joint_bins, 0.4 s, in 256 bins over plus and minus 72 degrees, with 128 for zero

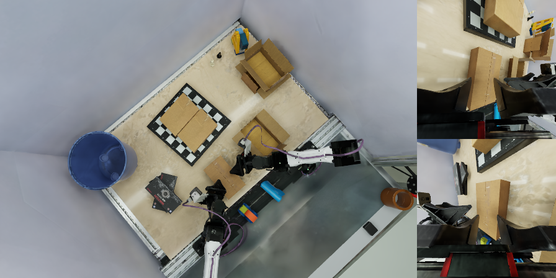R joints 55 72 28 10 6 65, 188 -5 103, 55 61 -57, 2 -69 -72, 47. L joints -49 46 20 -14 -17 -65, 188 118 99, 70 -36 -61, 14 -78 62, 55. Camera 276 84 1353, 8 -7 -99, -66 -75 0

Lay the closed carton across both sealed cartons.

131 143 125 146 131 131 142 124 142 121 150 123 123 162
